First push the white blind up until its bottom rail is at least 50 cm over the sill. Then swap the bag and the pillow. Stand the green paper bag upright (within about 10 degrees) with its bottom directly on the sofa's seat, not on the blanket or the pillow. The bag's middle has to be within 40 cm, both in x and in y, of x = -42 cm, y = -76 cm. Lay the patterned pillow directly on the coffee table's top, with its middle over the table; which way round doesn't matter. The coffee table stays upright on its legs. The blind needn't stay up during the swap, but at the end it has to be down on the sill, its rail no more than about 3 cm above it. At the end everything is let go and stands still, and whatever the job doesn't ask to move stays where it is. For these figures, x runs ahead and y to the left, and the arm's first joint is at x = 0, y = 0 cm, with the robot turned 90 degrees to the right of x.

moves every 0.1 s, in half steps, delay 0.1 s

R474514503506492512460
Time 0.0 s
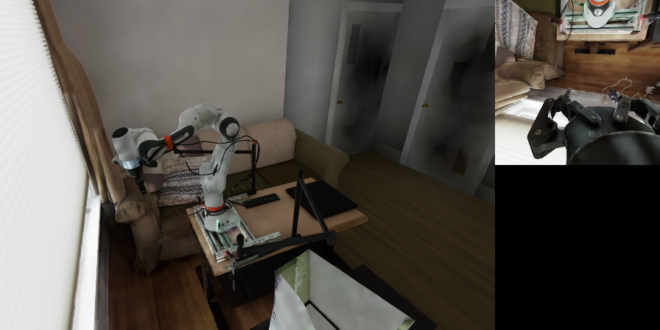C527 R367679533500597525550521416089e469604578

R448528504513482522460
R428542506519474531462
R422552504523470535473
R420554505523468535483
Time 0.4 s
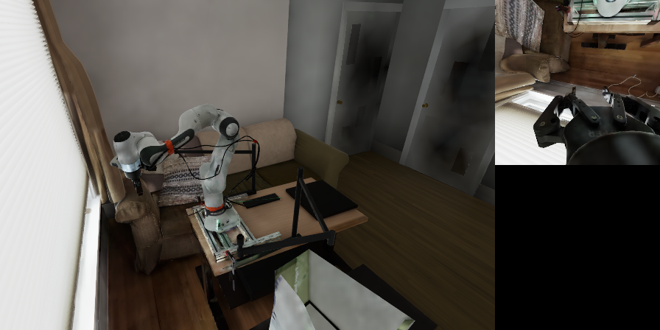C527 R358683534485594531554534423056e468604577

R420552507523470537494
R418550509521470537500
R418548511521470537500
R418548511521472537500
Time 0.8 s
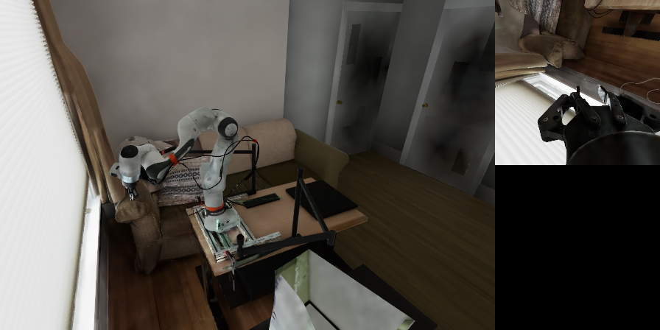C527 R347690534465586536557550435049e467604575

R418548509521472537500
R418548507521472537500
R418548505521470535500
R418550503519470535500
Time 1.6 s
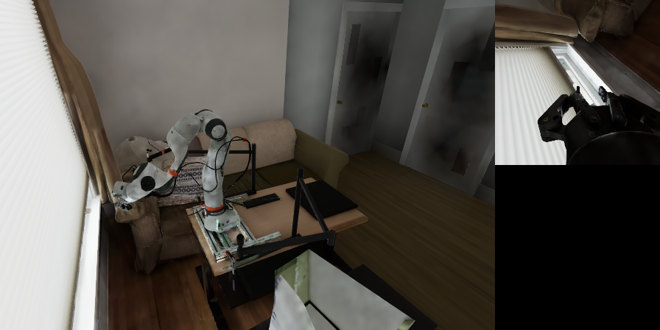C527 R321704537423552536544585471049e451602566

R412550491517470533500
R430532488511482524500
R432528486509484524500
R434520486509484524500
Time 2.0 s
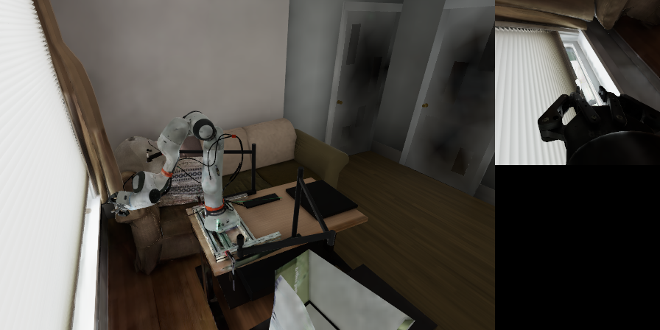C527 R313711538413540529536592483049e440603564

R436518488511482526500
R452516494507488518500
R456516493504490514500
R460512493504490514500
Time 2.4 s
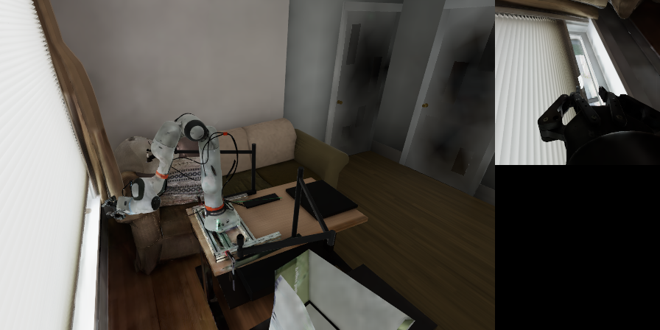C527 R306714537407529524528596490049e430605564

R462508495504490514500
R466508497504492512500
R468508499504494510500
R468506499502494510500
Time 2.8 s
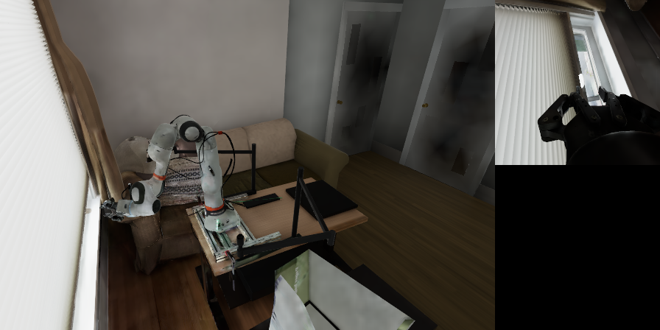C527 R303716537405524520523597494049e425607563

R468506499502494510500
R470508501502494510500
R476506501502496508500
R480504501500498506500
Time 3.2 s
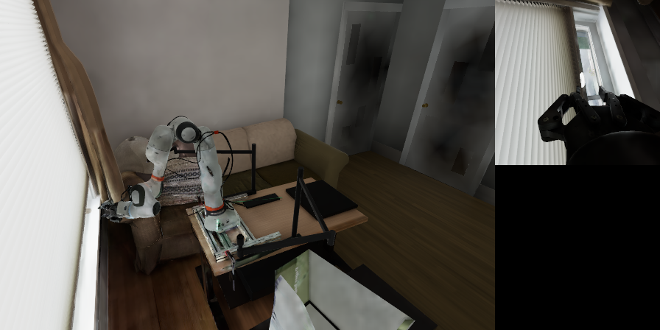C527 R300717536403519517519598497049e421608563

R484500501
R486496500
R488494500
R488494500
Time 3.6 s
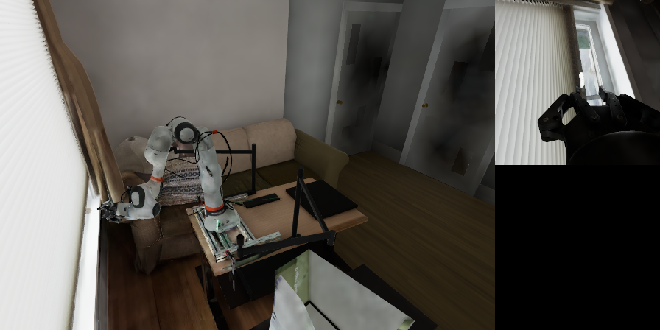C527 R299718536403518517518598498049e419609563

R490496502
R494500502
R496502502
hold
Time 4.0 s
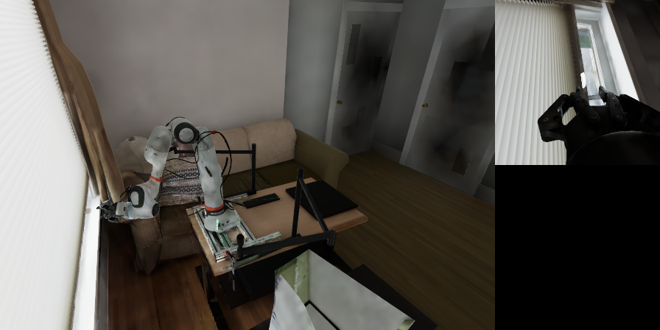C527 R298717537403517517517598497049e419609563

hold
hold
hold
R474500505
R448500508
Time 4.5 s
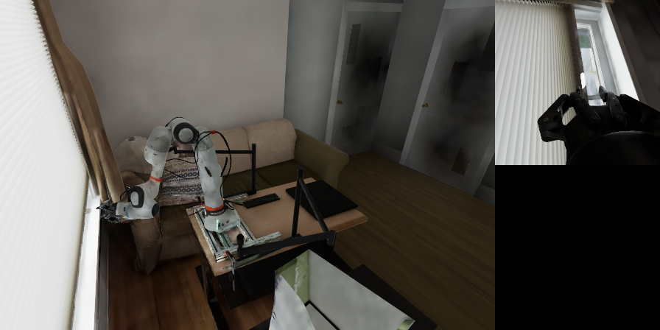C527 R297717537403517517517599497049e418609563

R430504512
R426510510
R434516506
R456518499500498494500
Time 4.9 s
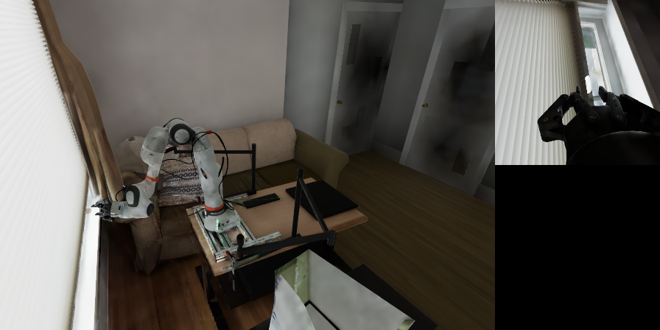C527 R288716539403514517514599496049e413611564

R464516497502498492500
R470514497502498492500
R472510497502498492500
R474508499504498494500
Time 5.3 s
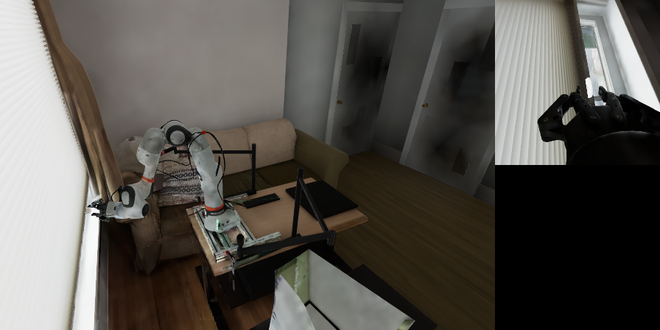C527 R283717540403515518514599496049e409613565

R476510499504498494500
R478510499504498494500
R480510497504498492500
R482510497504498492500
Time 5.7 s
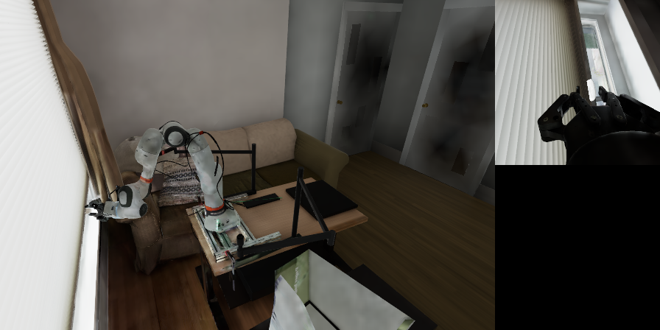C527 R280717540403515518514599496049e407615565

R488508496502496492500
R492508496502496494500
R496508496502498494500
R498508494502498494500
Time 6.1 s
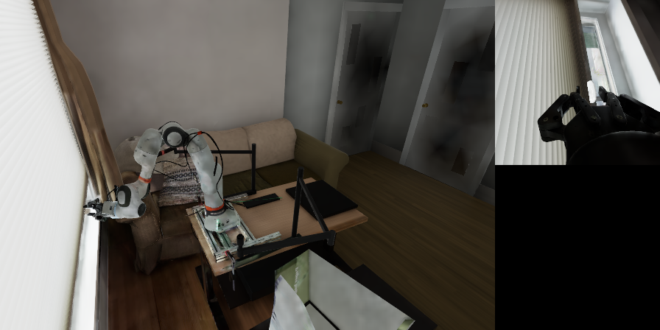C527 R278717540403515517514599496049e406615565

R500508494502498494500
R500508494502498494500
R500506496502498494500
hold
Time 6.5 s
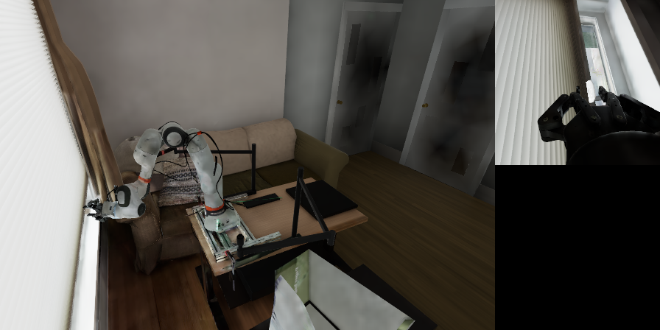C527 R278718540403516517516599496049e406615565

hold
hold
R502500502500500500460
R502498502500502500460
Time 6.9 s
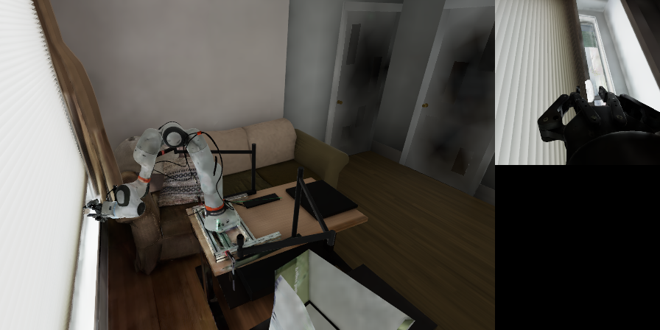C527 R278718540403518516517598497048e406615565

R502498500500502500460
R502498500500502500464
R502498500500502500474
R502496500500502502484
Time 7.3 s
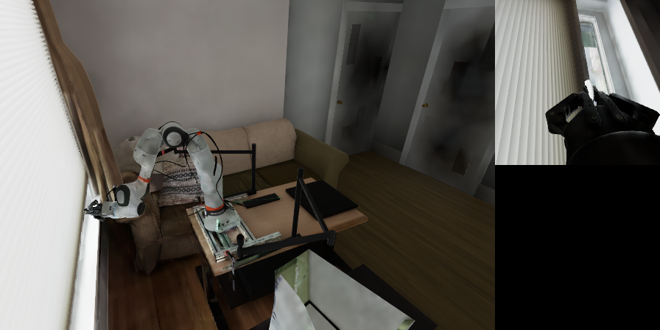C527 R278719540403518516518598497014e406615565

R500494500500500502489
R500494500500500502489
R500494500500500502489
R500494500
R500494500
R500494500
R500494500
R500494500
R500494500
R500446500
R500400500
R502354500
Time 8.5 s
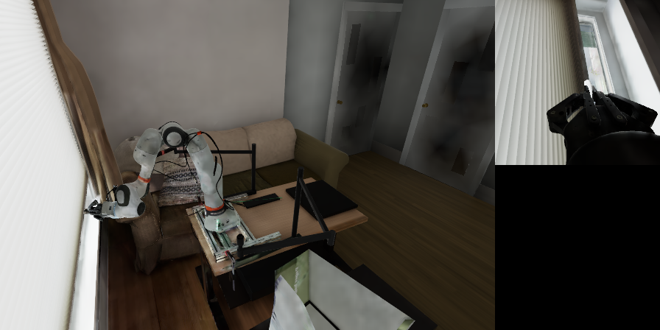C527 R278718540403518517518598497011e407615566

R504326502
R506314504
R508316504
R508322506
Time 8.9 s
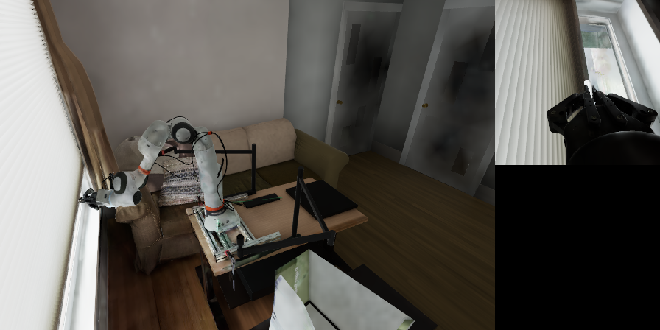C527 R277696539403517517517599497011e419609566

R508328504
R506332504
R504332502
R502332502
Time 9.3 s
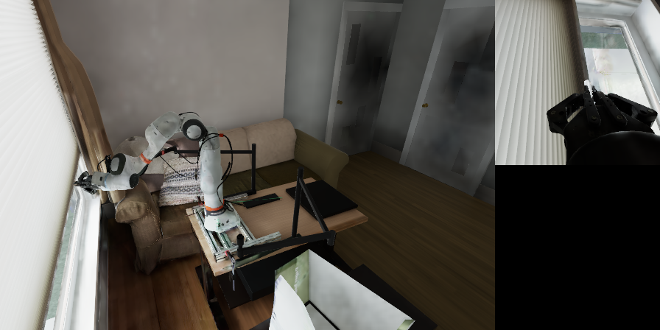C527 R278671539403517518517599497010e432604567

R500332502
R498332500
R498332500
R496332500
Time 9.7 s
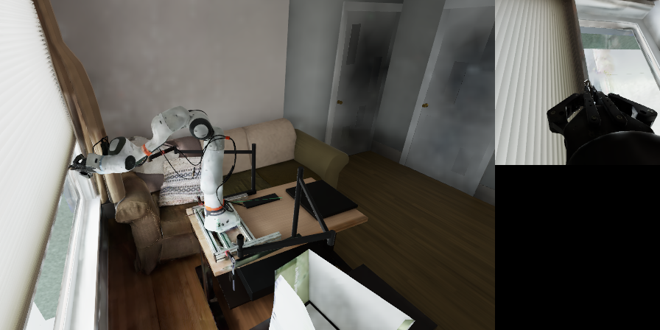C527 R278648540403517518517598497010e441603568

R496334500
R494380498
R492428498
R492470498
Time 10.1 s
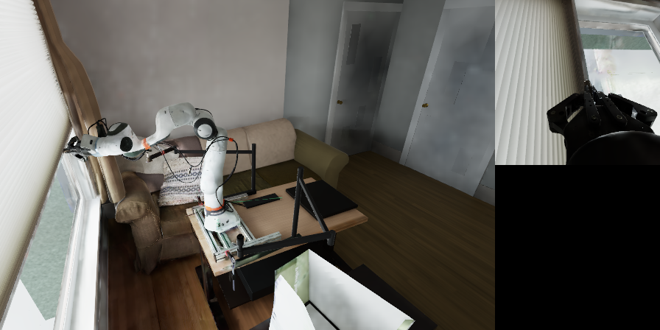C527 R279626540403517518517599497010e446602568

R490492496
R490496496
R490496496
R490496496
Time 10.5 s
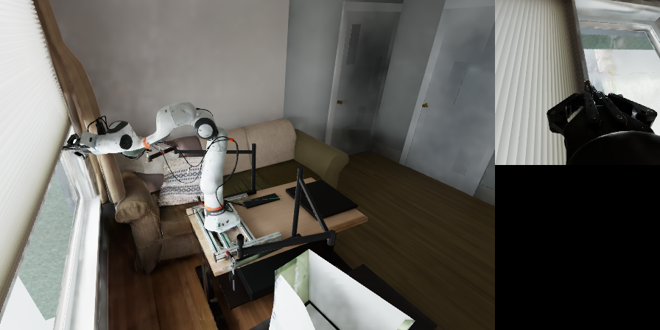C527 R279624540403517518517599496010e446602568

R490496496
R490498496
R492500498
R494532498
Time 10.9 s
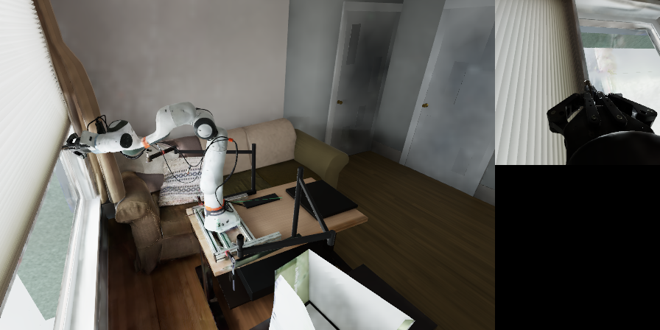C527 R278624540403517516517598497010e446602568

R496562500
R498592502
R500594502
R502622504498504494490
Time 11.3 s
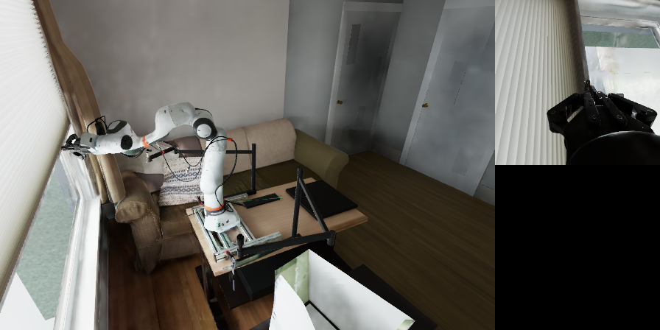C527 R278625539402515515515599499010e445602568

R506642506498504492490
R510658508498506494490
R514640510498506494490
R516642509498508494490
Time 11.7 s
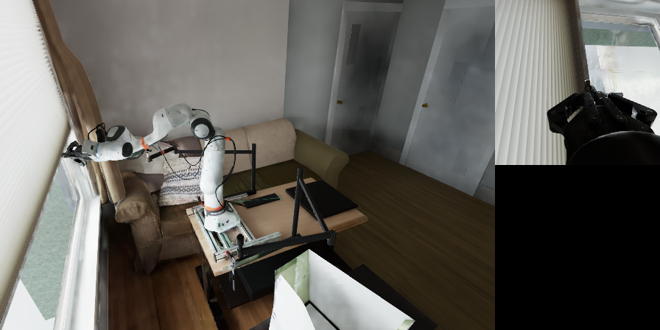C527 R276636538402515514515599499010e441603568

R518644511498508494490
R518654511498508496490
R520636511498506496490
R520638511496506496490
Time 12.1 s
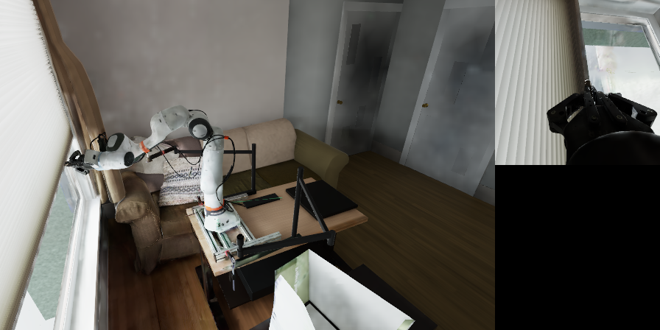C527 R276647538402515514515599499010e439603568

R522640511496506496490
R522648513496506496490
R522628513496506496490
R522632513496506496490
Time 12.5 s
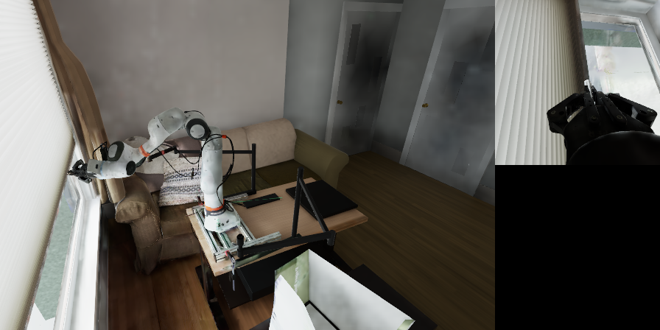C527 R276661538402516514516599499010e435604568

R522636513496506498490
R524646513496506498490
R524626513496506498490
R524628513496506498490
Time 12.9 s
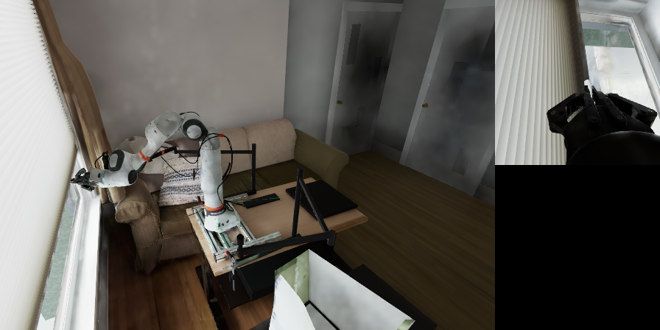C527 R276673538402516515516599500010e430605567

R526630513496504498490
R526640513494504498490
R526622513494504498490
R526624513494504498490
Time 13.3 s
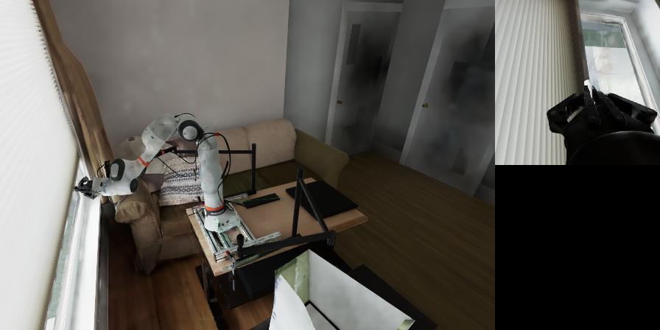C527 R276683538403516515516599500010e425606567

R526626513494504498490
R528636515494504498490
R528616515494504498490
R528620515494504498490
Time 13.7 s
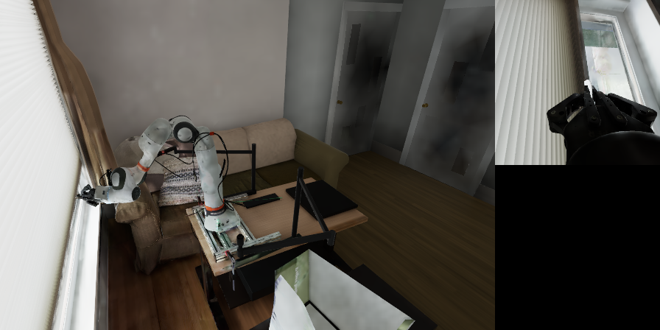C527 R276697538403517516517599500010e418609566

R528624515494504498490
R530632515494504498490
R530614515494504498490
R530618515494502498490
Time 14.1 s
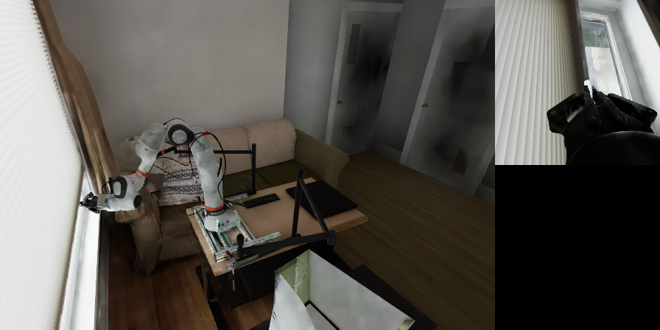C527 R276709539403517516517599500010e411613565

R530620515494502498490
R530628515494502500490
R530610513494502500490
R528614513494502500490
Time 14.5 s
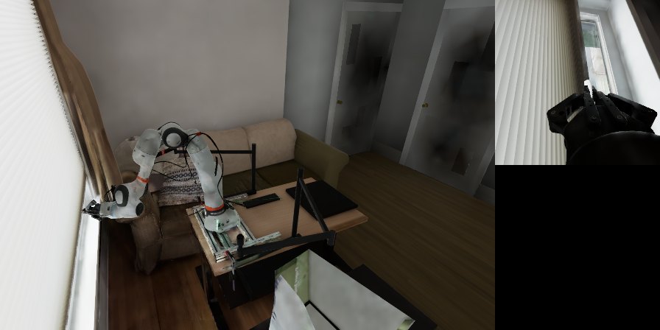C527 R276719539403517516517599500010e405617564

R526616513494502498490
R526622511494502498490
R522602509494502498490
R520608509494502500490
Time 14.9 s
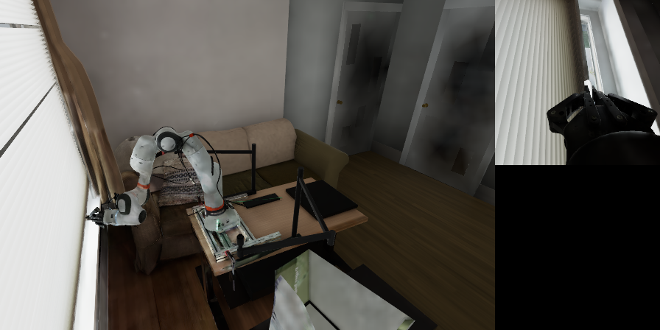C527 R277731539403517517517599500010e397622563

R520612507492500500490
R520618507492500500490
R520604507492500500490
R518596507492500500490
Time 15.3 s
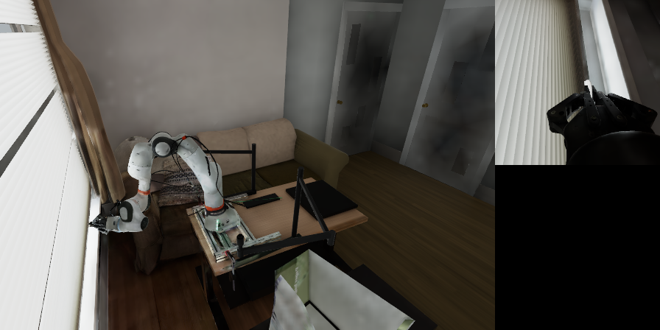C527 R278743540403517517517599500010e391629562

R518584507492500500490e467546471
R518576507492500500490e475542471
R518568507494500500490
R518560507494500500490
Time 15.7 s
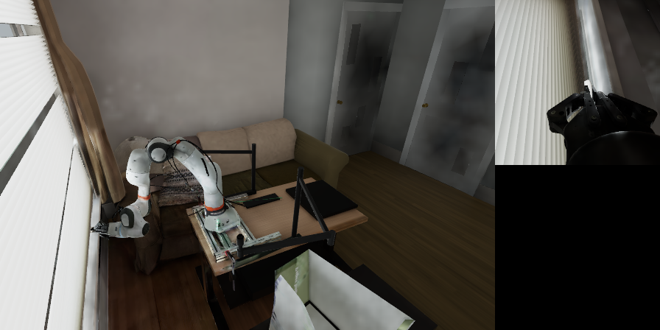C527 R278752540403517517517598500010e386635559

R518552507494500500490
R520548507494500500490
R520546507494500500490
R522546509494500500490e491522476
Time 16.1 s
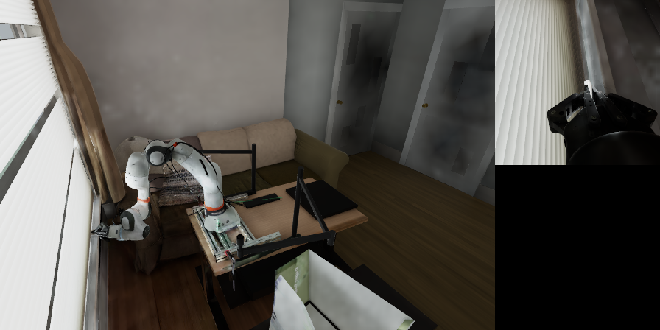C527 R277757539403517517517599500010e384638558

R522546509492500500490e493522474
R522540509494500500490
R524540509494500498490
R526540511494502496490
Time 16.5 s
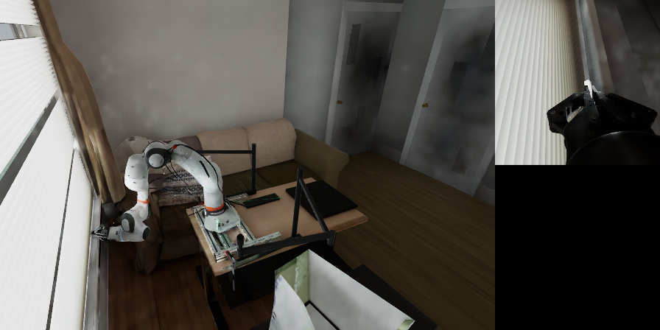C527 R277758539403515516516599500010e384639556

R528540511494502496490
R528540513494502496490
R530540513494502496490
R530540513494502496490
R530540513494502496490
R530540513494502496490
R528522507494502496530
R528504503494502496530
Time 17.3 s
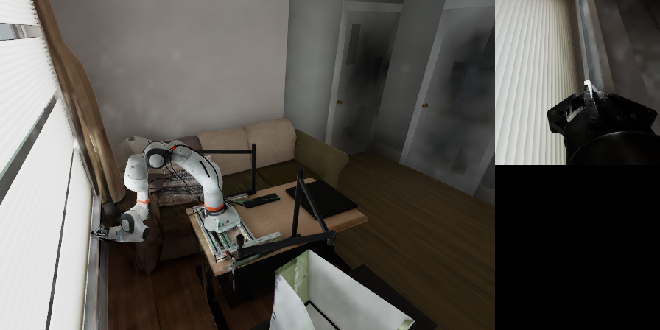C527 R276758539403515516516599500010e384639555

R562482494494502496530
R595456481494500498520
R623454472494498492511
R641450467496496490500
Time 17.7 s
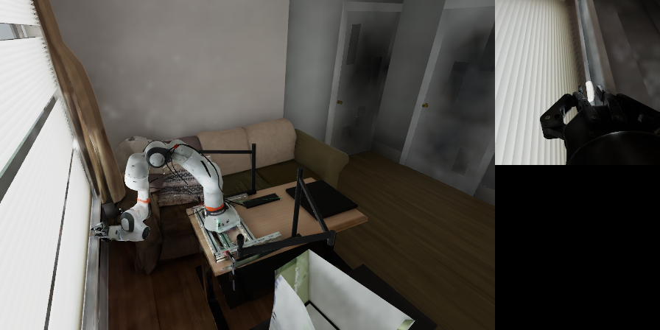C527 R279756539403517518517599499040e386637555

R641440469496496490500
R611442480496496492500
R607436483496494486500
R607434483493494478500
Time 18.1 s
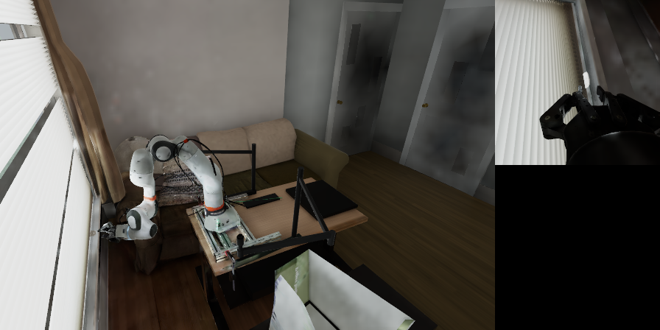C527 R293753534404523518523597498040e393628554

R607432483493494474500
R611424478493492470500
R615422480493492466500
R600434491495494472500
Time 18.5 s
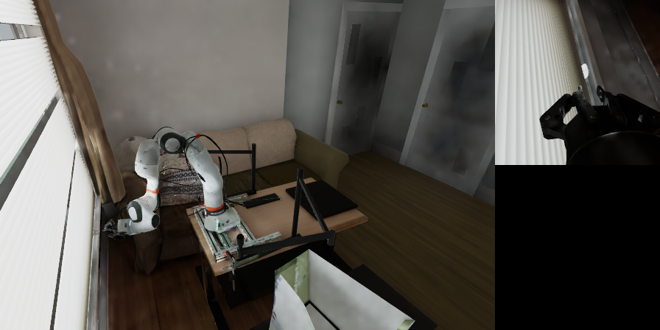C527 R303747529409539514539592496040e404618557

R602434495495496472500
R606440495495496468500
R594452499497496474500
R598450495497496474500
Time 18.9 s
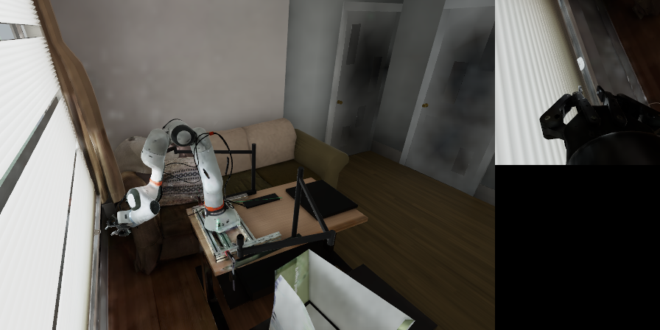C527 R313740524417555509555583495040e417610560

R604454495499494472500
R600462497499496474500
R602462495503492476500
R608468495505490476500
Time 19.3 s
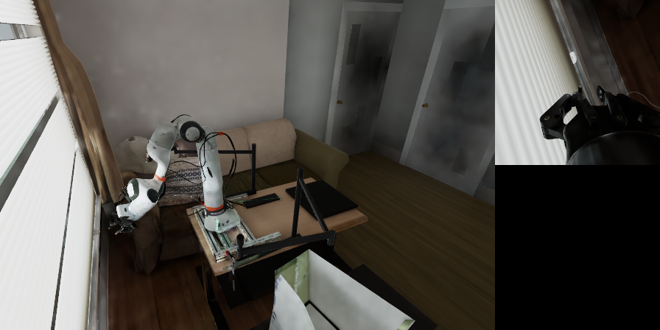C527 R322734519427568504568573496040e427606563

R614472492507488476500
R618476490509488476500
R622480488511486478500
R626486488513484478500
